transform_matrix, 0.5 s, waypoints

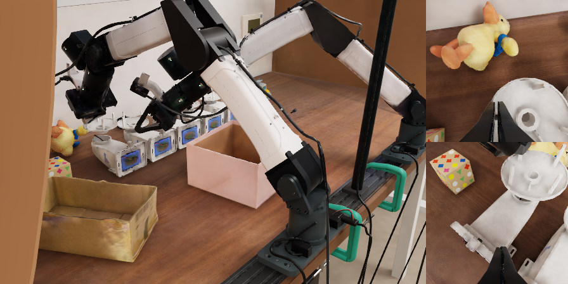R 479 202 102, 61 52 -60, 65 -76 0, 0. L 600 268 115, 62 -10 -78, -16 -99 0, 4. Camera -289 807 480, 61 -69 -40, -75 -66 -1
right matrix: 0.460 0.645 0.610 0.479 0.385 -0.764 0.518 0.202 0.800 -0.004 -0.600 0.102; gripper: 0.000
left matrix: 0.769 -0.165 0.617 0.600 -0.129 -0.986 -0.103 0.268 0.626 0.000 -0.780 0.115; gripper: 0.004

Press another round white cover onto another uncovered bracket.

right matrix: 0.461 0.647 0.607 0.478 0.384 -0.762 0.521 0.207 0.800 -0.007 -0.600 0.092
left matrix: 0.787 -0.166 0.594 0.603 -0.131 -0.986 -0.103 0.269 0.603 0.004 -0.798 0.097; gripper: 0.000
